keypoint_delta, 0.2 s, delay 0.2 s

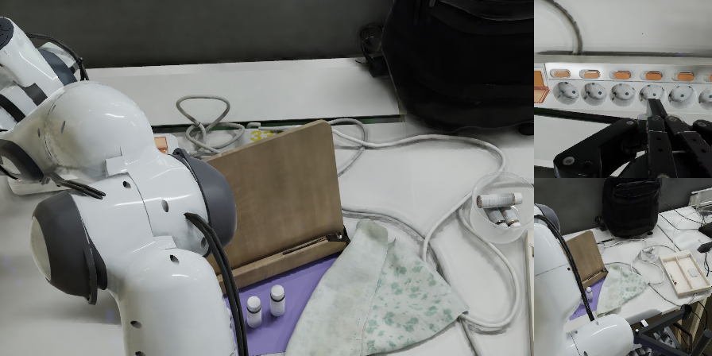R -354 1232 886, 8 98 17, -99 10 -10, 0. Camera 1365, 0 83 55, 100 0 0

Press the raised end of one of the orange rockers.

R514553516526496493517501492
